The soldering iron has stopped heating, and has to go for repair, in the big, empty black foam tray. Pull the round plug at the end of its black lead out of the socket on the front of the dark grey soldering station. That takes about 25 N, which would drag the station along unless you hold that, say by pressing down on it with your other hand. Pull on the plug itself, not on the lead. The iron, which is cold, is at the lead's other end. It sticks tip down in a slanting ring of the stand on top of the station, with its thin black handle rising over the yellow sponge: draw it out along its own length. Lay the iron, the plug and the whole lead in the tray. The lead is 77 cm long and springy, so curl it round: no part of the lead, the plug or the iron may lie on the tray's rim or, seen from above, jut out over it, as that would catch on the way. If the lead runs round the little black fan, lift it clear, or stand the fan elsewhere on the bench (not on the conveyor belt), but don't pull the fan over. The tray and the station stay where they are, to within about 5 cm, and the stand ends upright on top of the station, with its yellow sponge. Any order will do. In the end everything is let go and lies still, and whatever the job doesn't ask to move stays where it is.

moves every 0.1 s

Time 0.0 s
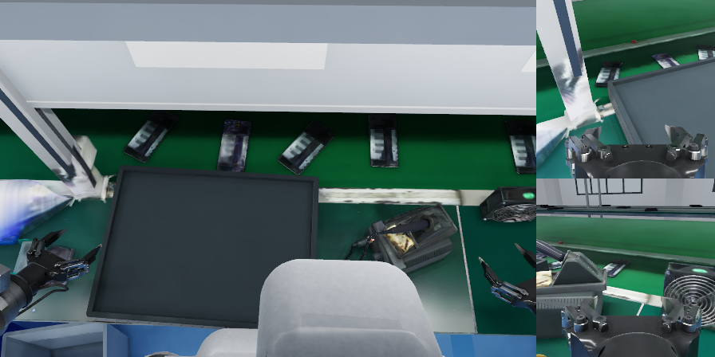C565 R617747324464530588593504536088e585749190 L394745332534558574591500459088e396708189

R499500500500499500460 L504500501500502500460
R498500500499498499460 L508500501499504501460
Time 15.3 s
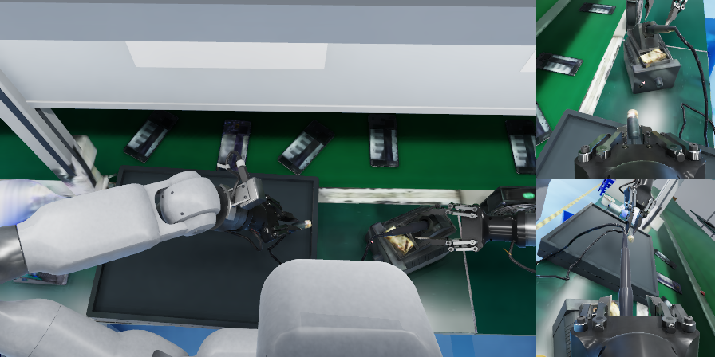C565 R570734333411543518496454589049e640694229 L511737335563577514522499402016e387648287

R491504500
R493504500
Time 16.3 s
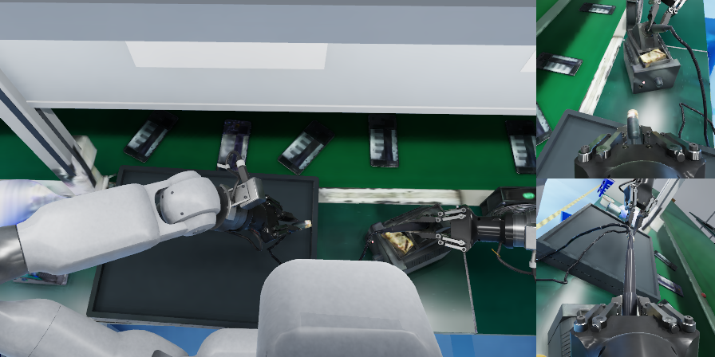C565 R566735334411542518496454589021e640693230 L511737335563577514522499402016e387648287

R500501500500500500480
R500501500500500500480
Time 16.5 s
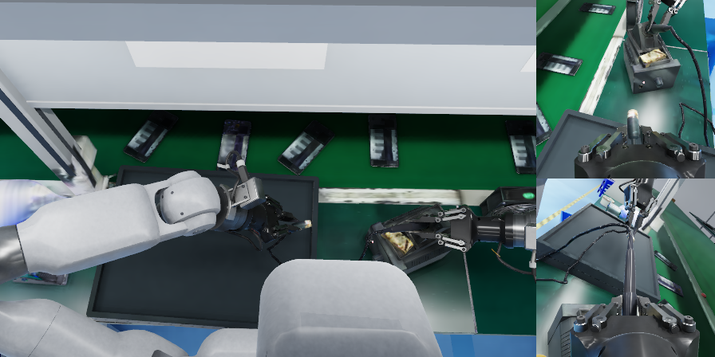C565 R566735334411542518496454588021e640693229 L511737335563577514522499402016e387648287

R500500500500500500480
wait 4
R498499499 L496499500
R495497498 L493498501
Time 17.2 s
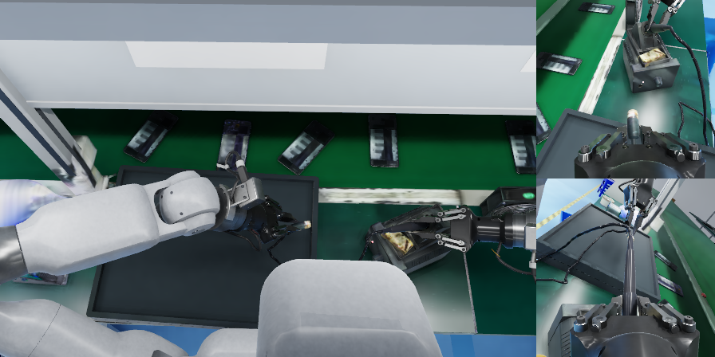C565 R566735334411542518496454589020e640693229 L510737334563577513522499402016e386648287

R489492496 L485496504
R485488494 L478494505e490497474
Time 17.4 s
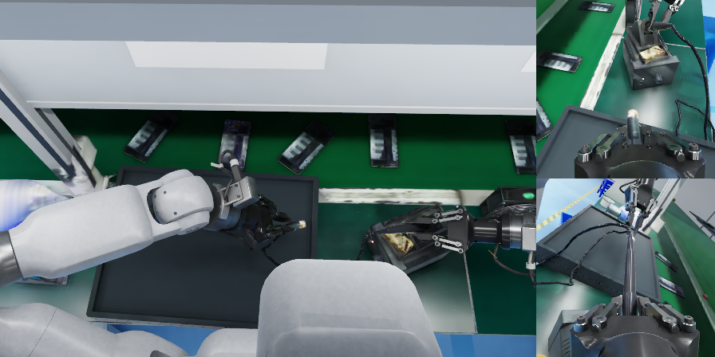C565 R563734333411542518496454589020e640693228 L507736334563577512521499402016e384649283

R481484492 L472492507501499499490e488497467
R478482492 L467492509
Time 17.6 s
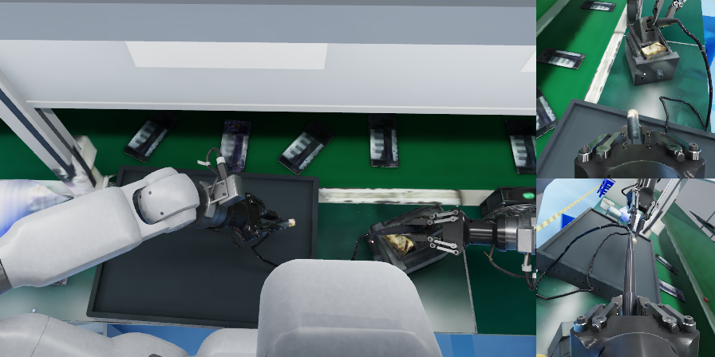C565 R560731331411542518496455589021e640694227 L500735335563577513521499402016e382650277

R477481492 L467491509
R477481491 L468491508
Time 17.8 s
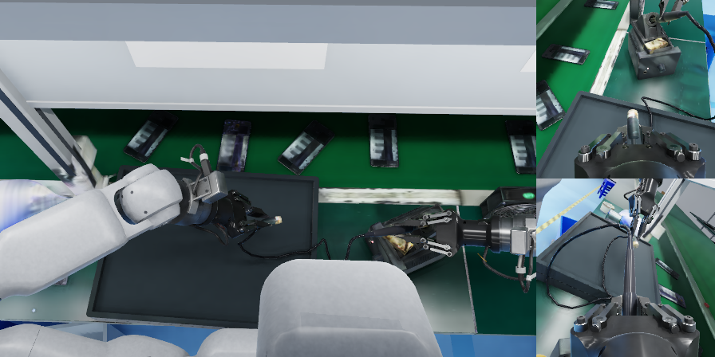C565 R555728329411542518496455589020e639694225 L494734336563577513521499402016e378654271

R477481491 L469491508e488509470
R477482491 L469491508501498499490e492504470
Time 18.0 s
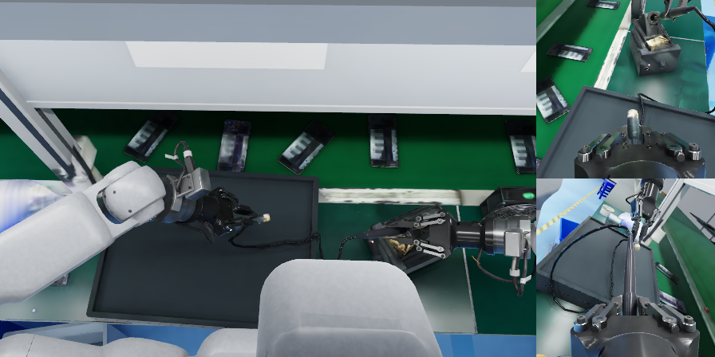C565 R551724327411542518496454589020e639695224 L487732337563576513521499402016e375656265

R477482492 L466492510
R477483492 L466492509
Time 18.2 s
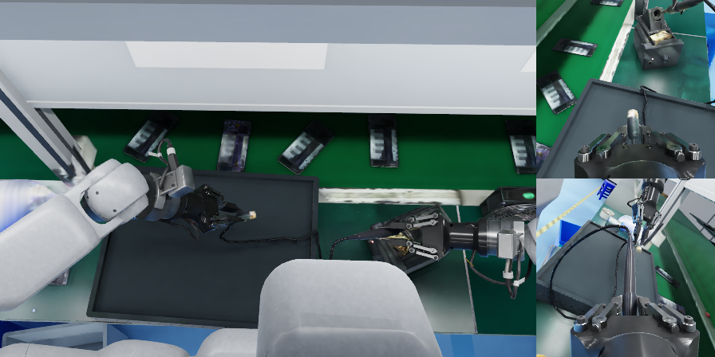C565 R546721325411542518496454589020e639695224 L480731338563577514522500402016e373660260

R468488499499499496490 L464492511501494499490
R459493505497498493490 L462492513501489499490e492516466
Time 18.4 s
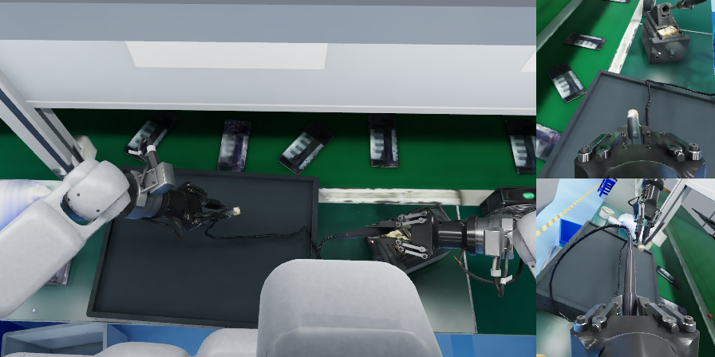C565 R539720326413546517495457590020e640695229 L472730340562577517527500404016e371665255

R452497508496497491490 L463492513501487499490e500500463
R453500510495497490490 L458494514501486500490
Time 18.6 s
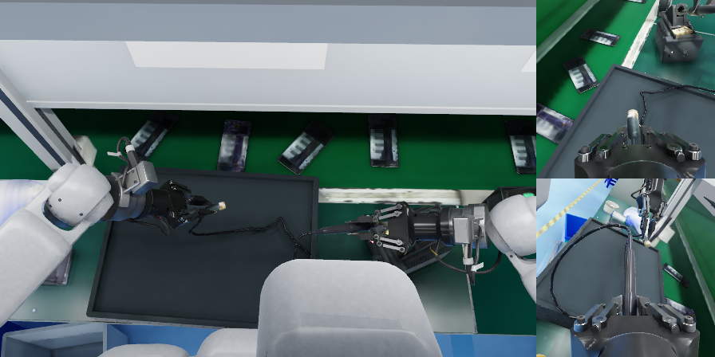C565 R530720328416553514491461592020e642694241 L464729342560576523536500407016e371665247

R453502512496497490490 L460496513501486499490
R454505514496498491490 L460498513501486500490e517467467
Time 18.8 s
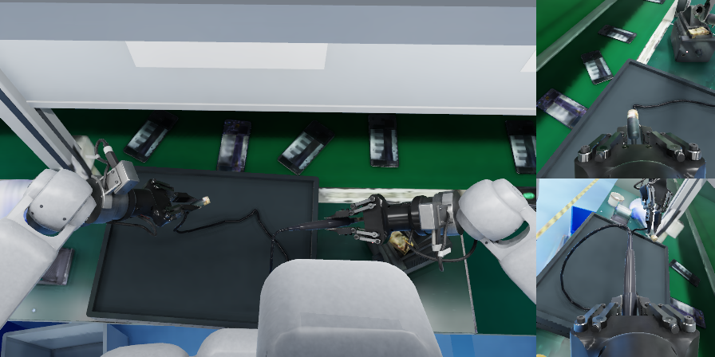C565 R522721330419558512488464593020e643692253 L458729344559576528543500410016e372664242

R455508515496499492490 L461500513500487501490e522460473
R457509518496501493490 L459503512500487501490
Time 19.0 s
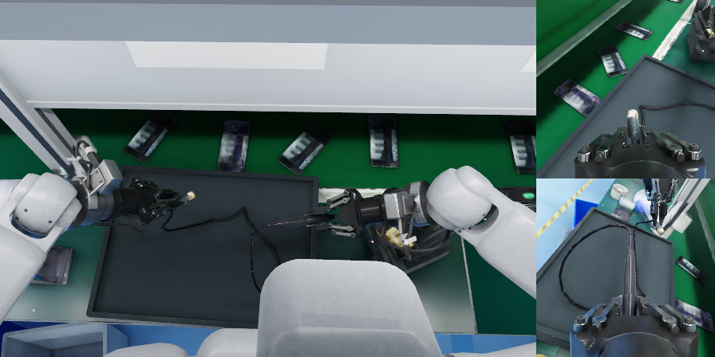C565 R510723333424564509485469594020e640689272 L448728347555576535553500415016e377654236

R459512520495502494490 L463507511500487500490
R460516520495502494490e476479561 L465507511500488500490e514480489
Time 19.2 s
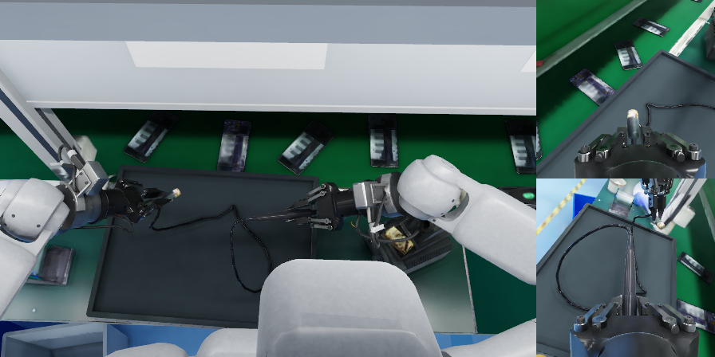C565 R504725336426567508485472595020e637688283 L442730348552576539559500419016e379653233

R464520520496502494490e473477554 L471511512500489500490e513479497
R469522520498501492490 L472518512499489501490
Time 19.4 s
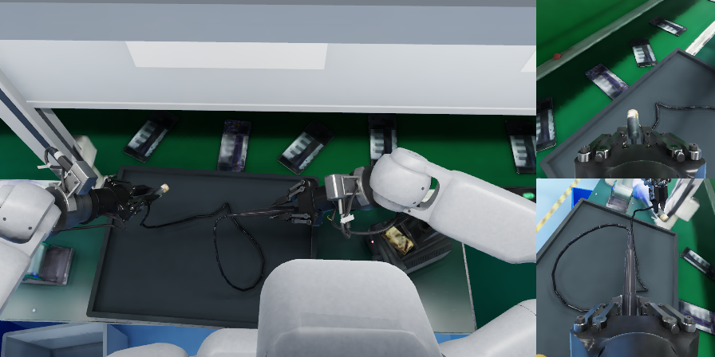C565 R494731340431572507485476596020e629682296 L434732351548576544567501426016e382648232

R474524519500499491490 L481523510499492500490
R476524517503497491490 L486524511499494500490
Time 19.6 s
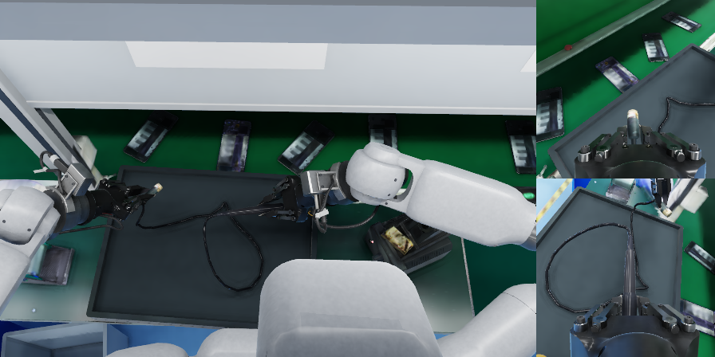C565 R488736344436576506482476595020e622679305 L430736354545576547571501430016e382648234

R480526517503497491490e467472532 L492528511499495499490e495503517
R481527515503497491490e465467528 L494530511500495499490e494504518
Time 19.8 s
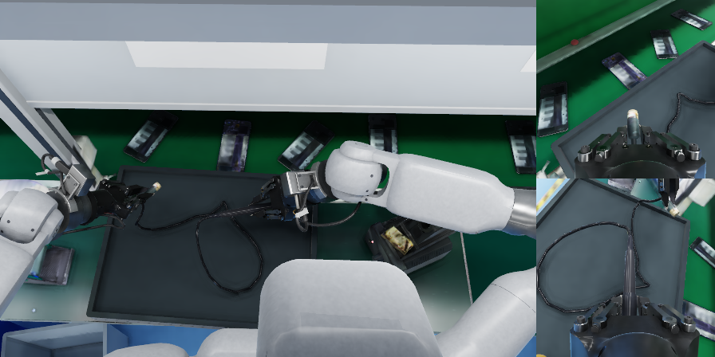C565 R483743346440580506478476594020e615675312 L428742357544576549574501432016e380649237

R484527518504498490490 L495533510499495500490
R483528517503497490490 L496532510499495500490
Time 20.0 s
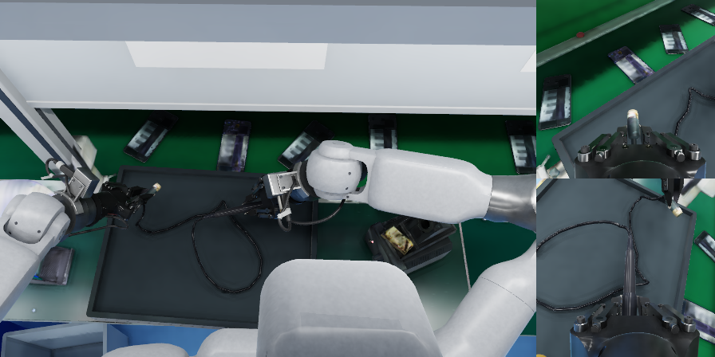C565 R481747348445583507475475593020e609671316 L427747358542576550576501435016e379651240

R483528517503497491490e458479524 L496531510499495499490
R483529516503497491490e455475521 L496531510499496499490
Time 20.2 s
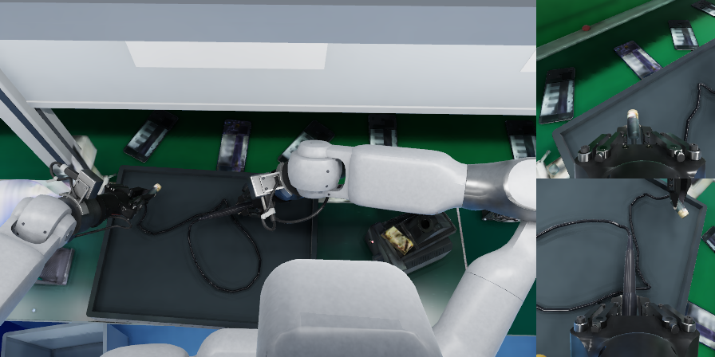C565 R476753351450586507471475592020e600668321 L426753361540576551578501438016e376654243

R491522513503498493490 L498526507
R495516509502499497490 L500520504500499500490
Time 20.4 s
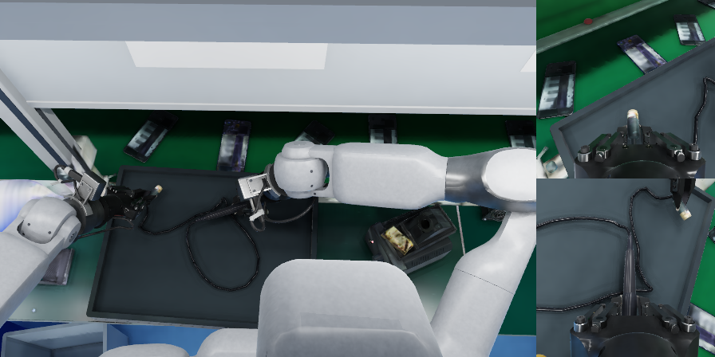C565 R474759353455589509467474591020e592665325 L425759363539576552579500439016e374658246

R498511506e488488502 L500514501
R499509501e488483499 L501511499
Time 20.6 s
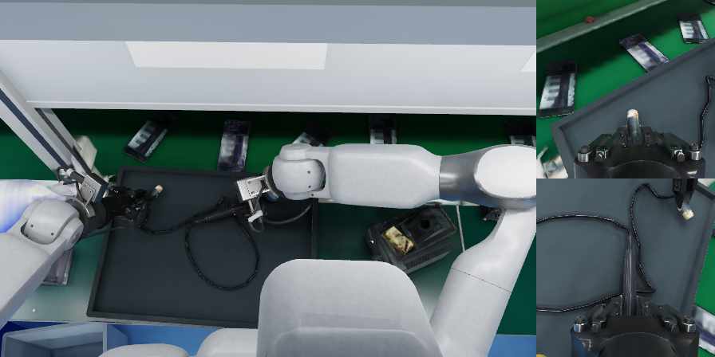C565 R473762354455589508467475591020e590663325 L425761363539575553580501440016e373660247

R502504503 L501508498
R501502502 L501508498
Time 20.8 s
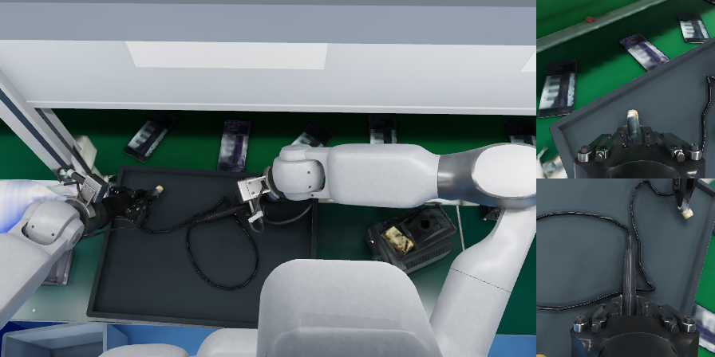C565 R474763354455589509467474591020e589661325 L425762364539575553580501440016e373660247

Re494491499 L501506498
Re494491499 L501505497e501497503
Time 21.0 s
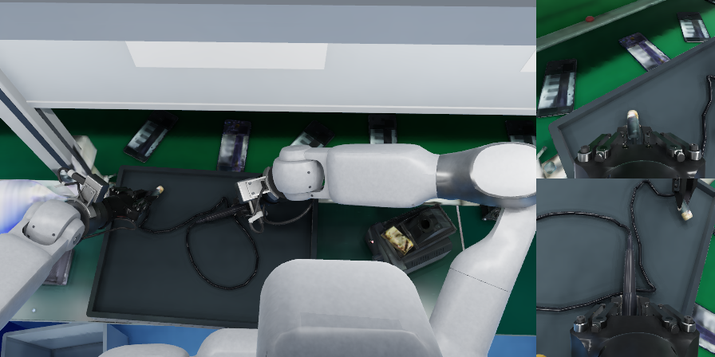C565 R473763354455589509467474591020e589660324 L425762364539575553580501440016e373661248

R501499502 L501504497e501497502
L500503497
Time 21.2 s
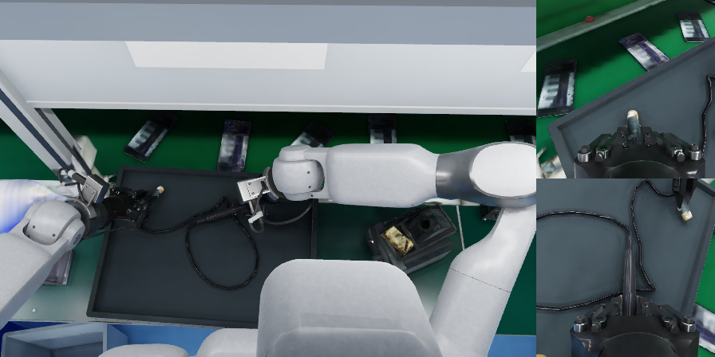C565 R474763354455589509467474591020e588659324 L425762364539575553580501440016e373660248

L500503497
L500503497
L500503497
L500503498
L500502498
L500502498
L500502499
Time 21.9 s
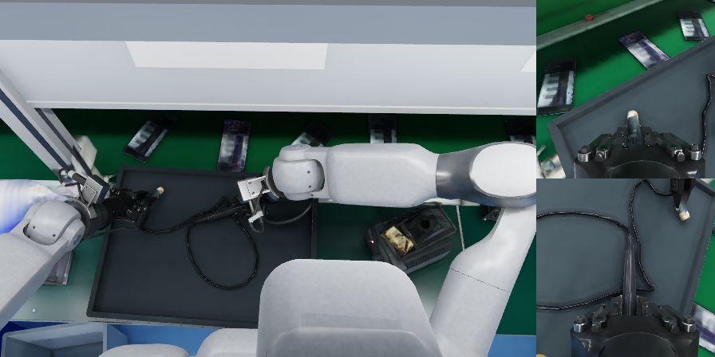C565 R474763354455589509467474591020e588659324 L425763363539575553580501440016e373660248

L500501499
hold
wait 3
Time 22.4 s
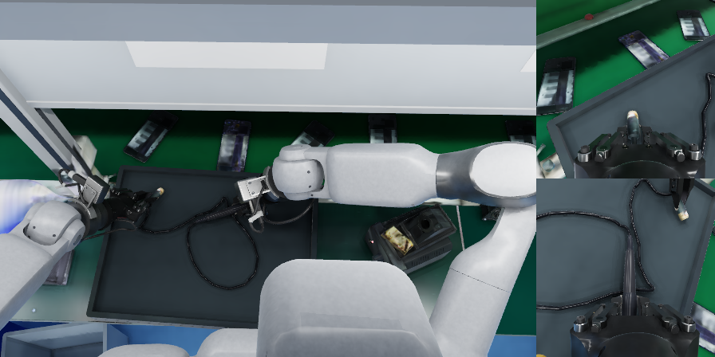C565 R474763354455589509467474591020e588659324 L425763363539576552580501440016e373660248

R500500500500500500518 L501500500500500500521
R500500500500500500518 L500500500500500500521
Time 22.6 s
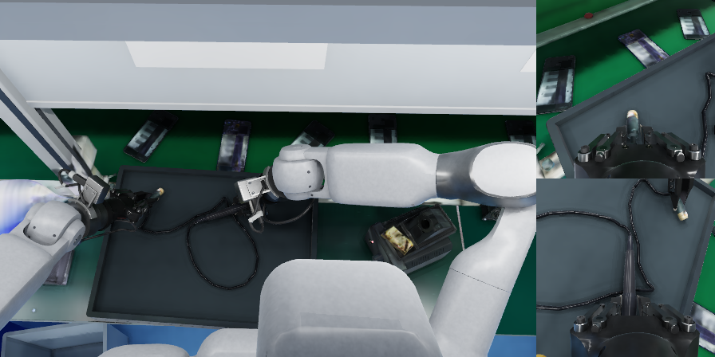C565 R474763354455589509467474591022e588659324 L425763363539576552580501440018e373660248

R500500500500500500515 L500499501500500500516
R500500500499500500505 L501496503501500500505
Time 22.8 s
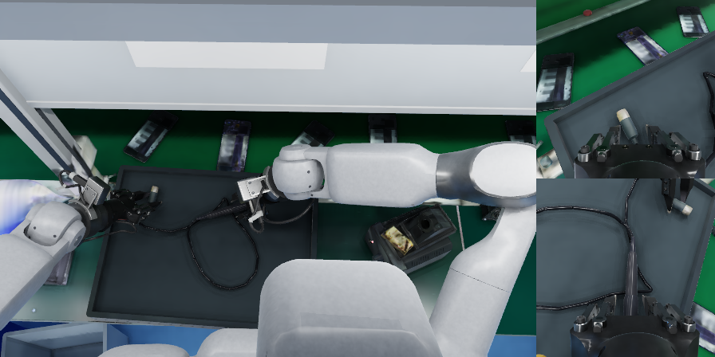C565 R474763354455589509467474591037e588659324 L425764362539576551580500440035e373660248

L501497503
L500498502
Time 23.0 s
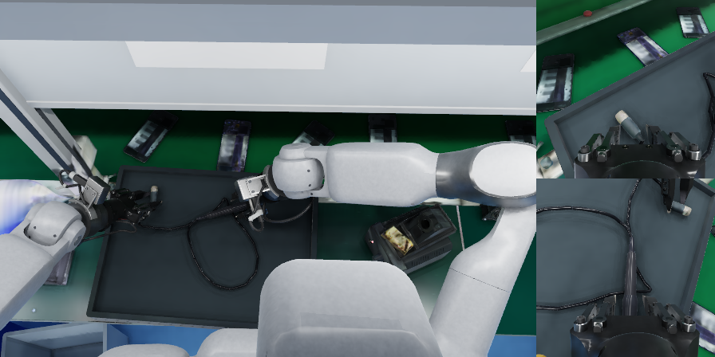C565 R474762355455589509467474591037e588659324 L425764362539576552580500440035e373660248

L500498502
L500499501
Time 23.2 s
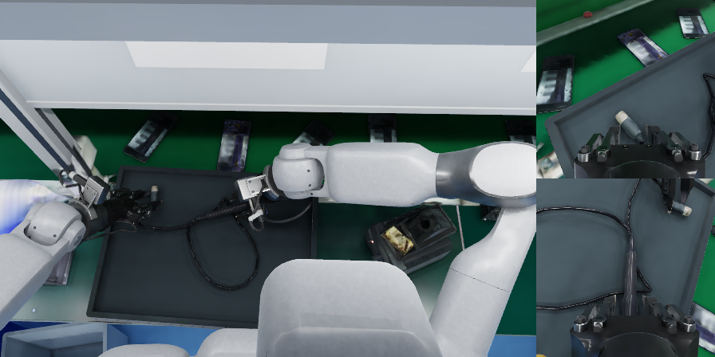C565 R474762355455589509467474591037e588659324 L425764362539576552580500440035e373660248

hold
R502496498 L498496498
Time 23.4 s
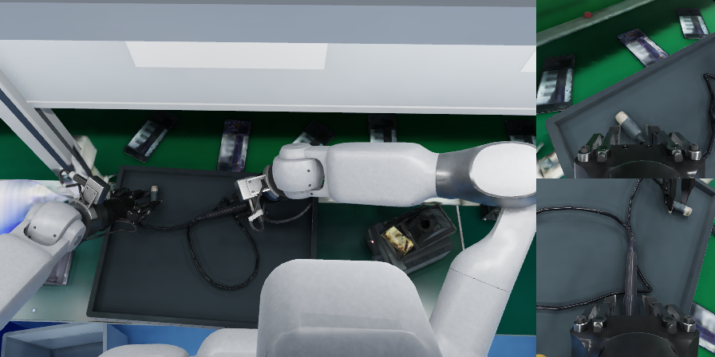C565 R474762354455589509467475591037e588659324 L425763362539576552580500440035e373660248

R504491497 L496493496
R511478496e507476484 L492485491
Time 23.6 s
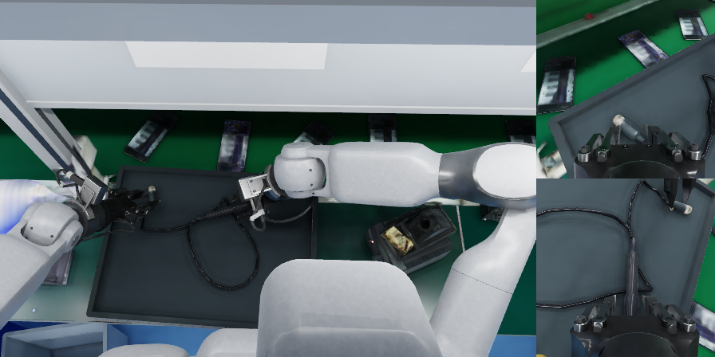C565 R475760353455589508467475591037e589657322 L424761361539576552580500440035e375657246

R516468493e511468476 L489479486
R525465487 L485472482
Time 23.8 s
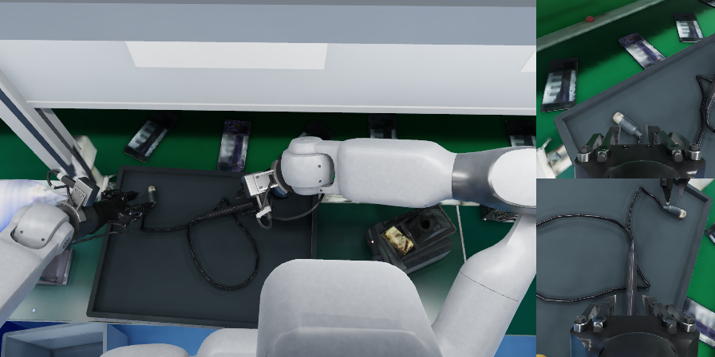C565 R477754353455589508467475591037e591651319 L423758359539576552580500439035e377653244

R531468478 L484469479
R528478476 L486472483
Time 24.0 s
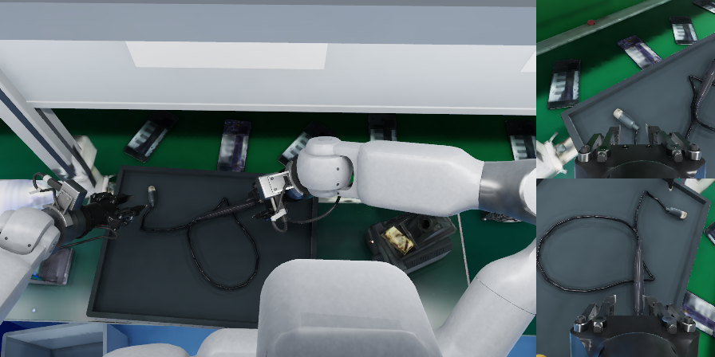C565 R484748349455589509467475591037e598648312 L420751355539576552579500439035e382646238

R521487480e516482472 L490479488
R517492482e509482476 L494484491
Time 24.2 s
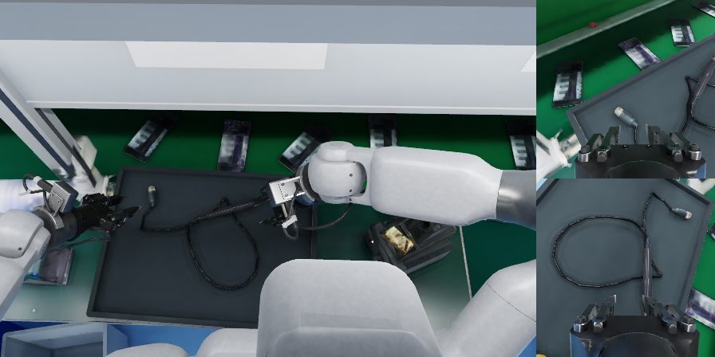C565 R489744344455589508467475591037e602644306 L418746352539576552580500439035e386642234

R513493489 L496489493
R510495491 L496491494
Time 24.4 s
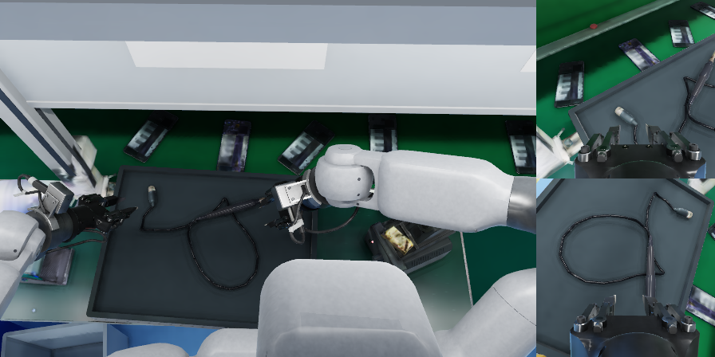C565 R492743342455589509467475591037e604642302 L417744350539576552580501439035e387641232

R509496491 L497492494
R507495493e502489486 L497492496
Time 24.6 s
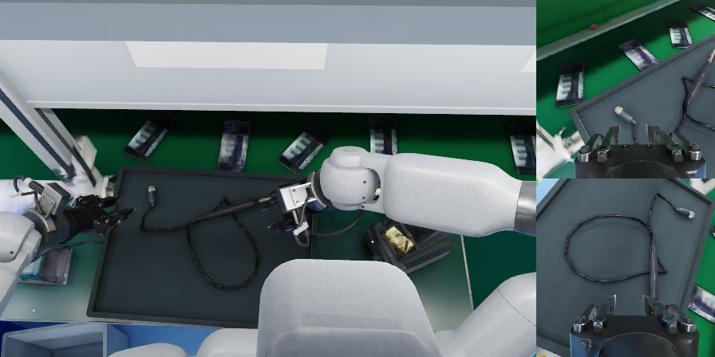C565 R493742341455589509467475591037e606642301 L416743349539576552580501440035e388640231

R506497494e499487487 L498494497
R506497496 L498495497
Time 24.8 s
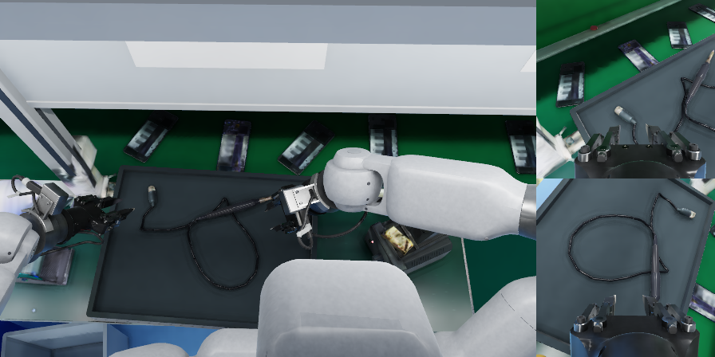C565 R495742339455589509467475591037e606639298 L416741349539576552580501439035e389640229

R505498496 L498496497
R502499498 L499497498
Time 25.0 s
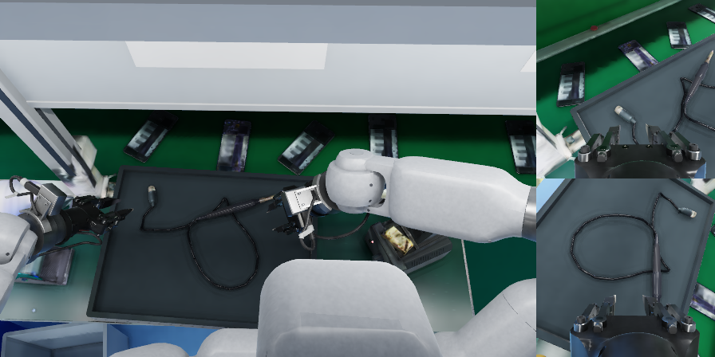C565 R495741339455589509467475591037e606639297 L416741348539576552580501440035e390639229

R502499498 L499497498
R503498497e498492492 L499497498
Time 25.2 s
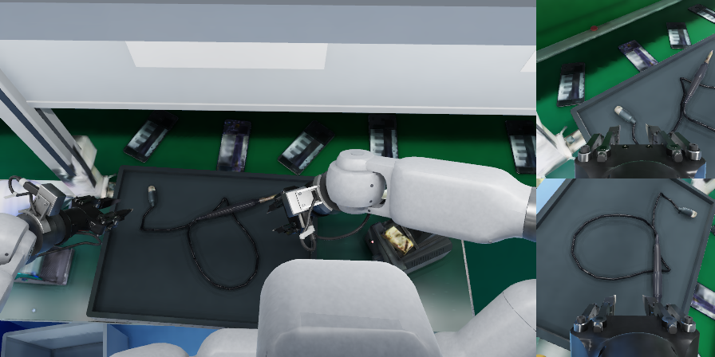C565 R496741338455589508467475591037e606639296 L416740348539576552580501439035e390639228

R504498496e498490490 L499497498
R504498497 L499497498
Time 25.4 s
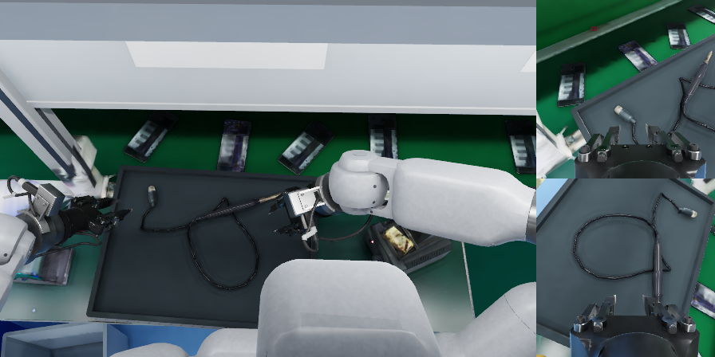C565 R497741338455589509467475591037e606637294 L415740348539576552580501440035e391639228

R502499498 L499498499
hold
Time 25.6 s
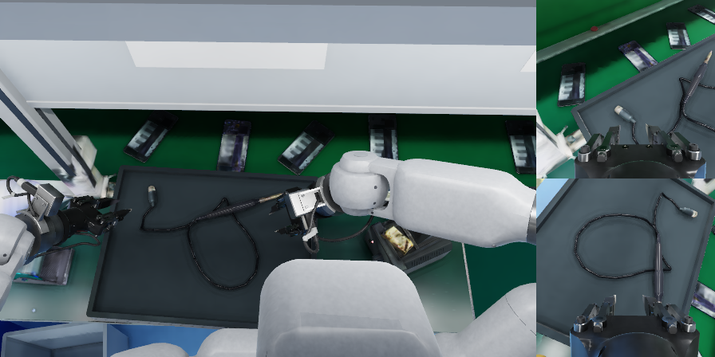C565 R497740338455589509467475591037e606637294 L415739347539576552580501440035e391639228

hold
hold
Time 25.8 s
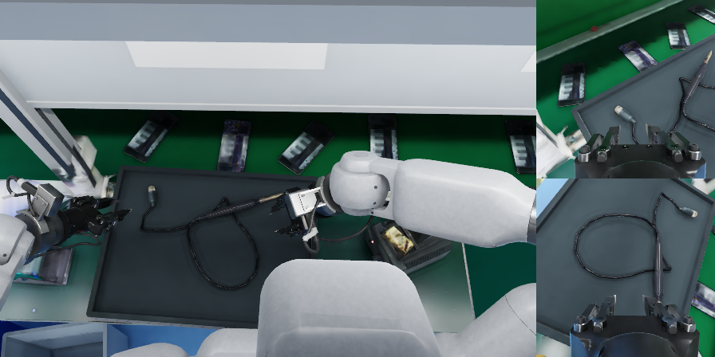C565 R497740338455589509467475591037e606637294 L415739347539576552580501440035e391639228

hold
hold
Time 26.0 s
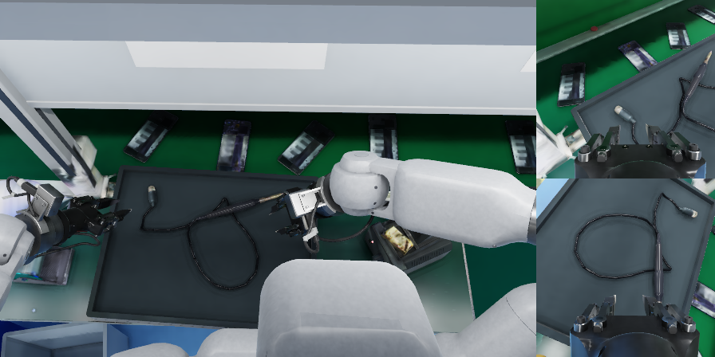C565 R497740338455589509467475591037e606637294 L415739347539576552580501440035e391639228

hold
hold
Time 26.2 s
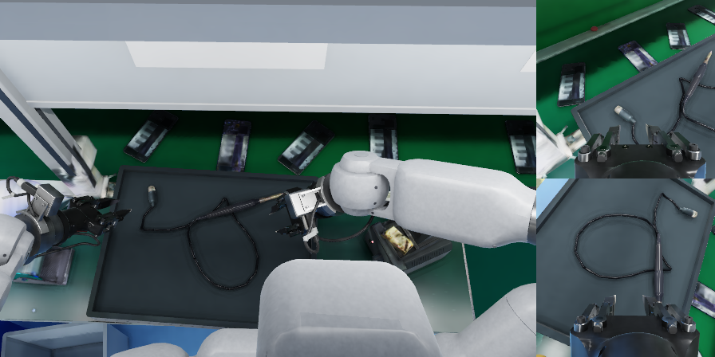C565 R497740338455589509467475591037e606637294 L415739347539576552580501440035e391639228

hold
hold
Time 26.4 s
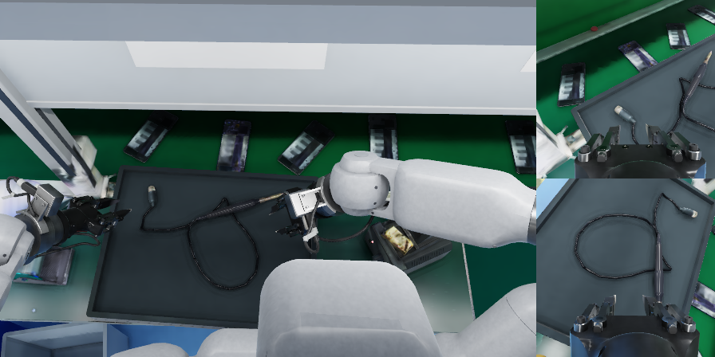C565 R497740338455589509467475591037e606637294 L415739347539576552580501440035e391639228

hold
hold
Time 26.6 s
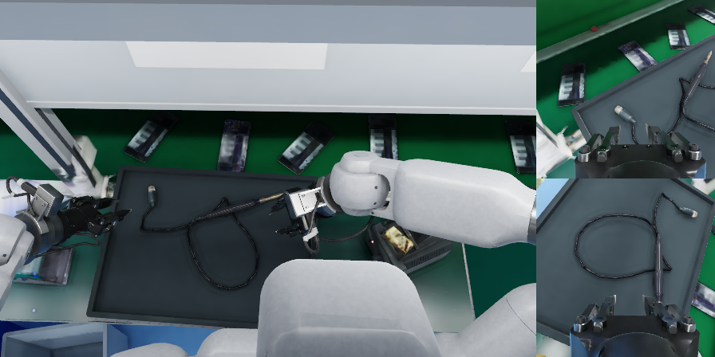C565 R497740338455589509467475591037e606637294 L415739347539576552580501440035e391639228

done
